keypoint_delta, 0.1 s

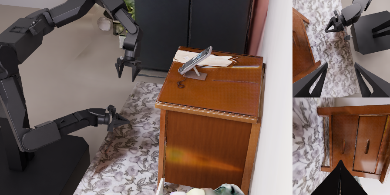R -89 1310 1797, 99 14 -4, 14 -99 0, 0. L -96 1162 1959, -17 93 -32, -88 0 47, 71. Base. Camera 1509, 0 55 84, 100 0 0

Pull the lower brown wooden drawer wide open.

L500500500504500498496500502 B509497501
